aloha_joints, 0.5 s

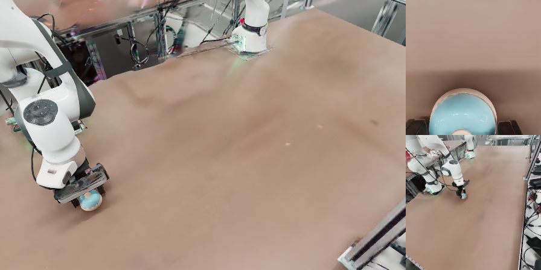R joints -1 7 1 -158 -1 165 3, 386 4 22, 0 0 -100, -1 -100 0, 59. Camera 964 18 796, -55 40 -73, 59 81 0
[-0.009, 0.127, 0.013, -2.751, -0.016, 2.872, 0.044, 0.94]

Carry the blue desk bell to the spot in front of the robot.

[-0.018, 0.132, 0.025, -2.747, -0.013, 2.872, 0.038, 0.30]
